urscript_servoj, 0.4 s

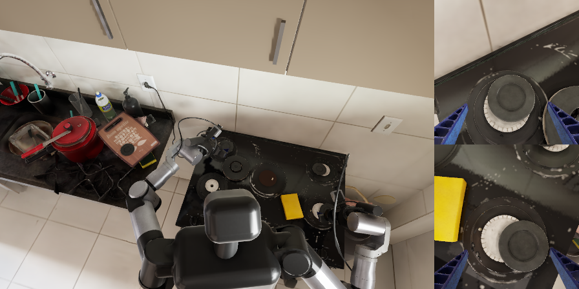R joints 37 -41 -65 -129 -86 90 -113, 175 -490 71, 52 7 -85, 14 -99 1, 99. L joints -73 36 -52 -73 69 45 91, 579 -49 72, 50 -60 -63, -77 -64 0, 99. Camera -141 22 1251, 52 -4 -85, -10 -99 -2
servoj([0.6541, -0.7100, -1.1383, -2.2444, -1.5003, 1.5642, -1.9691]) # right
rq_move(10) # right
servoj([-1.2814, 0.6282, -0.9133, -1.2717, 1.2082, 0.7771, 1.5828]) # left
rq_move(11) # left

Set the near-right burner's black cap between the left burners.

servoj([0.6089, -0.6844, -1.0173, -2.1094, -1.4067, 1.4885, -2.0954]) # right
rq_move(12) # right
servoj([-1.2896, 0.4605, -0.8937, -0.9360, 1.3972, 0.7139, 1.9652]) # left
rq_move(9) # left
